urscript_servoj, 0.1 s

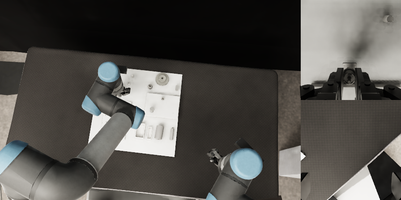R joints -205 -117 116 -89 -91 17, 323 -254 317, -2 -1 -100, -67 -75 2, 85. L joints -199 -61 102 -132 -90 -20, 611 179 44, 0 0 -100, 2 -100 0, 13. Camera 246 -26 1381, 26 4 -97, 13 -99 0
servoj([-3.5715, -2.0459, 2.0319, -1.5491, -1.5880, 0.3033]) # right
rq_move(0) # right
servoj([-3.4796, -1.0563, 1.7876, -2.2964, -1.5709, -0.3518]) # left
rq_move(216) # left

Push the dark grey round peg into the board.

servoj([-3.4800, -1.0549, 1.7889, -2.2999, -1.5698, -0.3521]) # left
rq_move(247) # left
